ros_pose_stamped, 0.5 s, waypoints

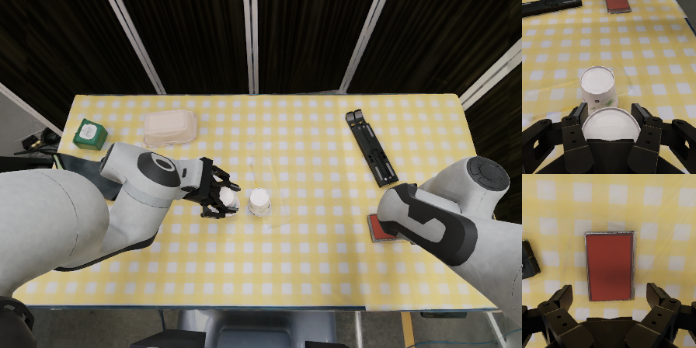R 432 -379 89, -1 0 -100, -99 -14 0, 85. L 450 77 111, 1 -71 -71, -100 -1 0, 51. Camera 224 -20 867, 37 4 -93, 7 -100 -1
right_pose: {position: {x: 0.4318, y: -0.3788, z: 0.0893}, orientation: {x: 0.755, y: -0.656, z: -0.002, w: 0.001}}
right_gripper: {position: 0.0849}
left_pose: {position: {x: 0.4499, y: 0.0773, z: 0.1109}, orientation: {x: 0.656, y: -0.650, z: 0.272, w: 0.270}}
left_gripper: {position: 0.0507}

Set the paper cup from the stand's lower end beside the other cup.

right_pose: {position: {x: 0.4318, y: -0.3788, z: 0.0891}, orientation: {x: 0.755, y: -0.656, z: -0.002, w: 0.001}}
right_gripper: {position: 0.0850}
left_pose: {position: {x: 0.4649, y: 0.0639, z: 0.0717}, orientation: {x: 0.669, y: -0.638, z: 0.275, w: 0.265}}
left_gripper: {position: 0.0506}
